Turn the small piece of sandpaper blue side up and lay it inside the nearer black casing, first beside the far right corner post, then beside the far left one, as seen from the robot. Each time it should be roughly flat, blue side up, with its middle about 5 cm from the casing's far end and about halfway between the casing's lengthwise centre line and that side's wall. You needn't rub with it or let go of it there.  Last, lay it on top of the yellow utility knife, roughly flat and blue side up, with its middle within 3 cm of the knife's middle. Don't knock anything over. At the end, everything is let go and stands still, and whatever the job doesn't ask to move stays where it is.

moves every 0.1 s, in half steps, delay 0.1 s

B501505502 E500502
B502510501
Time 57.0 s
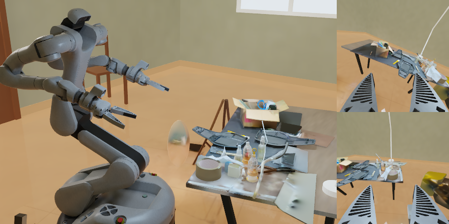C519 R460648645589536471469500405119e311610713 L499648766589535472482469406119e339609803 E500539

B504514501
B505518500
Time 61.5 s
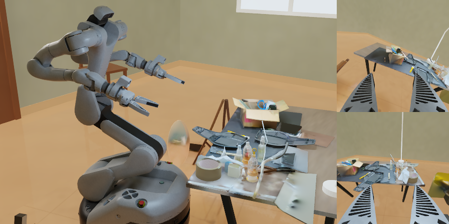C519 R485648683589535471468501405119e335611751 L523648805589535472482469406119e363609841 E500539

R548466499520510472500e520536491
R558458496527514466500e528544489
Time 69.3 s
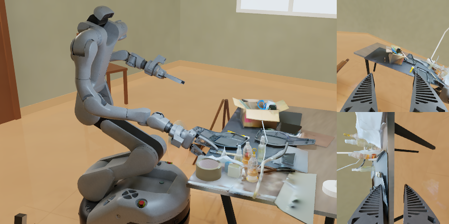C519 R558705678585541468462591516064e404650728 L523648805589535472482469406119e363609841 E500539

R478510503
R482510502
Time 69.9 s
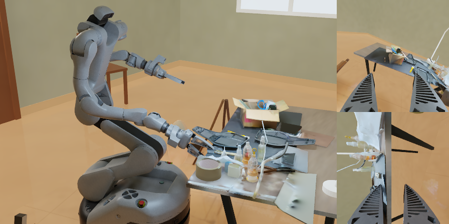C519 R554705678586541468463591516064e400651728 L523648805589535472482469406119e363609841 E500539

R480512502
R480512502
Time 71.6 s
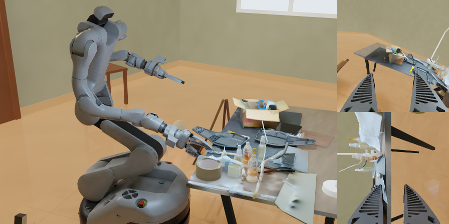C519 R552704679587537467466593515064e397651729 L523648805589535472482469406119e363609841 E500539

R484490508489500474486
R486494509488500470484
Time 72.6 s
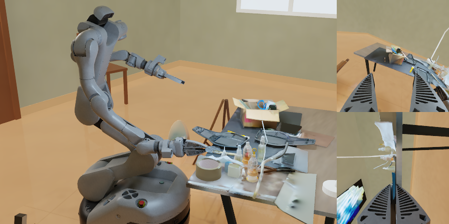C519 R549697680593486465513599496011e414649729 L523648805589535472482469406119e363609841 E500539

R502496499
R502496499
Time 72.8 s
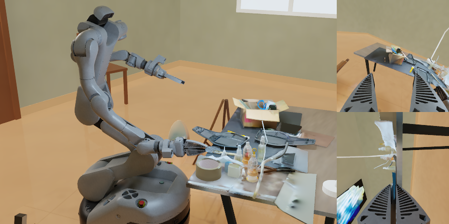C519 R549697680593486465513599496011e414648729 L523648805589535472482469406119e363609841 E500539

R502496499499500498489
R502496499500500500489
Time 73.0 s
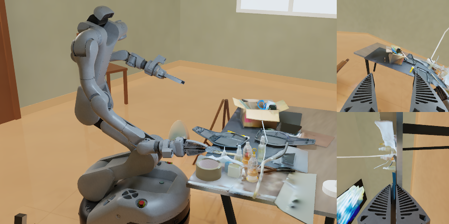C519 R549697680593486465514599496010e414648729 L523648805589535472482469406119e363609841 E500539

R500498500500500500492
R498500501500500500492
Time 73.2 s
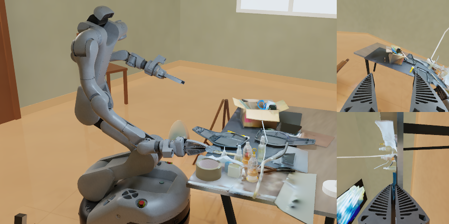C519 R549696680593486465514599496008e414648729 L523648805589535472482469406119e363609841 E500539

R498502501500500500492
hold
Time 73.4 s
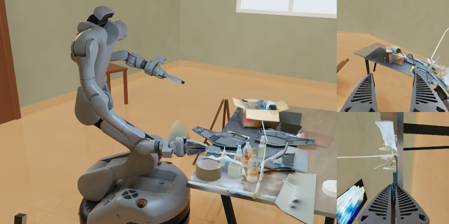C519 R549696680593486465514599496008e414648729 L523648805589535472482469406119e363609841 E500539

hold
hold
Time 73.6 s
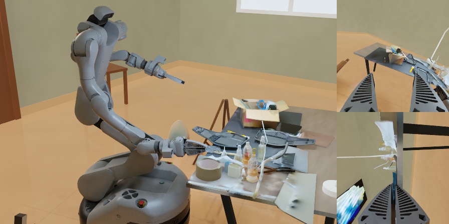C519 R549697680593486465514599496008e414648729 L523648805589535472482469406119e363609841 E500539

hold
R496498499501494502492
R491496497499486504492
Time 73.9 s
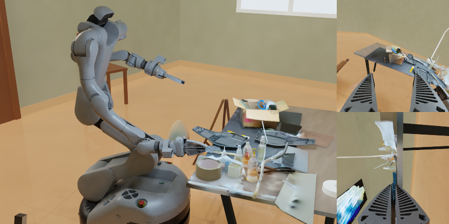C519 R549696680593486465514599496008e413649729 L523648805589535472482469406119e363609841 E500539

R485496494501474515492
R486494496499464522492
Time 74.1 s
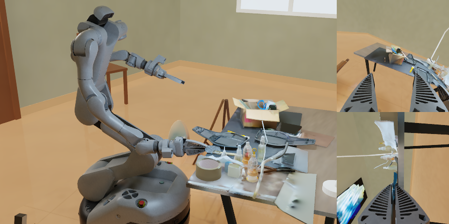C519 R549696678595489471511599498008e408650725 L523648805589535472482469406119e363609841 E500539

R482484497497466528492
R485482492496472533492
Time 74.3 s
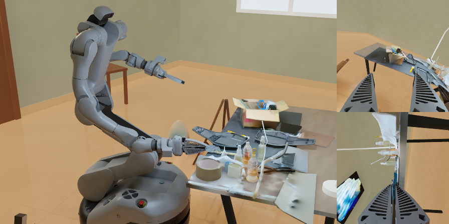C519 R548695678598497483503600499008e398651718 L523648805589535472482469406119e363609841 E500539

R492470503494478540492
R499462504492486545492
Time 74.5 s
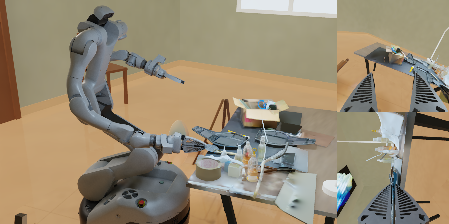C519 R548693677599510491490599497008e389651711 L523648805589535472482469406119e363609841 E500539

R490464508494492527492
R480476509499496509492
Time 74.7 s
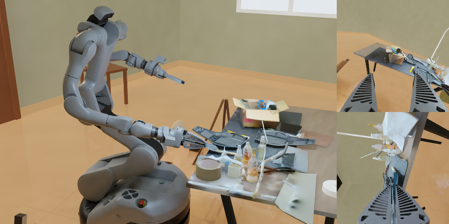C519 R548689677597524494476597494008e385650707 L523648805589535472482469406119e363609841 E500539

R463494508
R452496507
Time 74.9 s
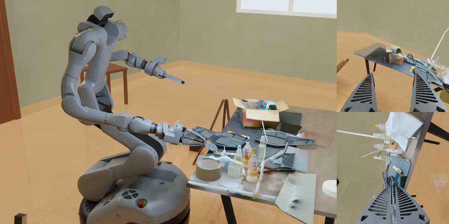C519 R546687677597525495474596494008e382649706 L523648805589535472482469406119e363609841 E500539

R460492507484496501492
R475482508470492499492
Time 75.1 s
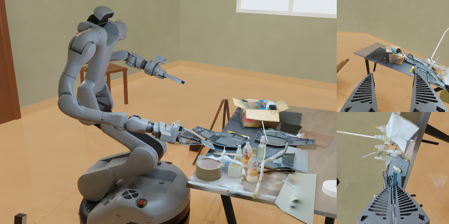C519 R542686678597526495474596492008e378648705 L523648805589535472482469406119e363609841 E500539

R489470504449488498492
R493468504434484497492
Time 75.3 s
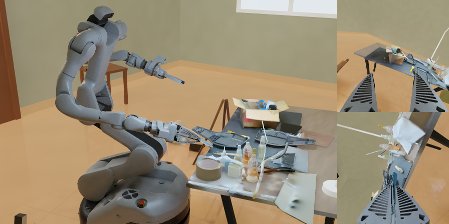C519 R540683678597525495475594478008e375647704 L523648805589535472482469406119e363609841 E500539

R504466505420484495492
R513468506413486493492
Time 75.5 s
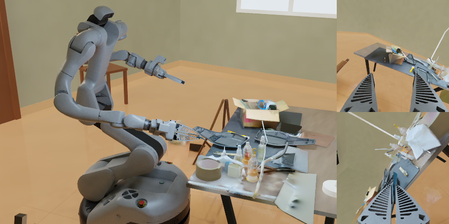C519 R540680679597522495478585453008e374646700 L523648805589535472482469406119e363609841 E500539

R528466508405488493492
R536468507397490494492
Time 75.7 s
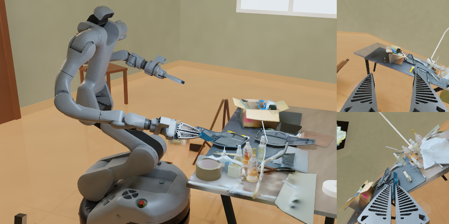C519 R542678682598518494483565426008e374645697 L523648805589535472482469406119e363609841 E500539

R542472505396494497492
R544476505399496500492
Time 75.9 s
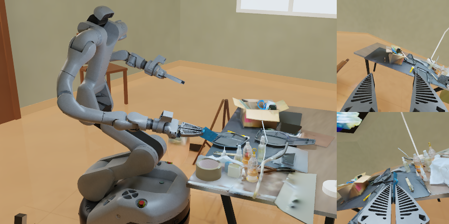C519 R545676684599515491487533407008e377645695 L523648805589535472482469406119e363609841 E500539

R544484506402496509492
R544496506401498518492
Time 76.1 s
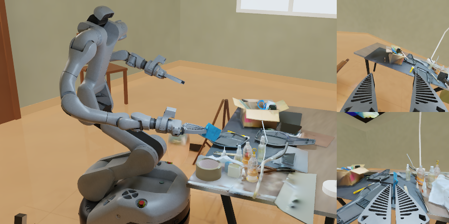C519 R549676685599512488488498401008e381645692 L523648805589535472482469406119e363609841 E500539

R547500510401498524492
R552502510402498528492
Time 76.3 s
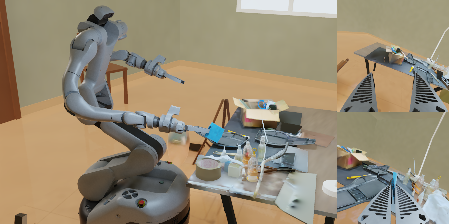C519 R553678687598515484491462408008e386644688 L523648805589535472482469406119e363609841 E500539

R552498506409496532492
R554494503416494532492
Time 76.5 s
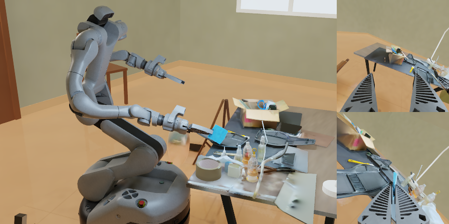C519 R557681689596521480500432426008e394644685 L523648805589535472482469406119e363609841 E500539

R551492502428492530492
R550488498438492529492
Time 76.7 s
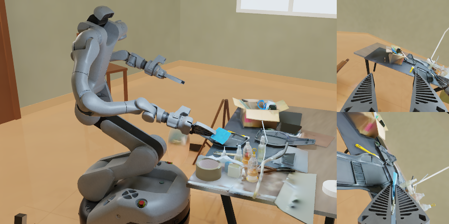C519 R561684691593527477512415449008e403643683 L523648805589535472482469406119e363609841 E500539

R545488496447492526492
R543484496453492524492
